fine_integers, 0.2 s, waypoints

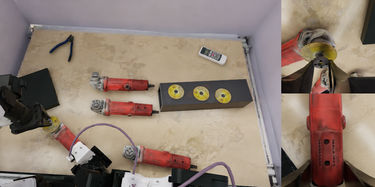R 111 153 31, 51 61 -61, 77 -64 0, 50. L 240 318 105, -2 -1 -100, 94 34 -2, 27. Camera 42 -24 822, 41 -1 -91, 3 -100 2
11086,15313,3132,-22892,-10649,-11242,5010,24021,31766,10464,-17991,-25632,300,2680

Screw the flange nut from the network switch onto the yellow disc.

11257,15217,3033,-22835,-10649,-11279,916,23997,31708,10509,-18089,-25680,32,53
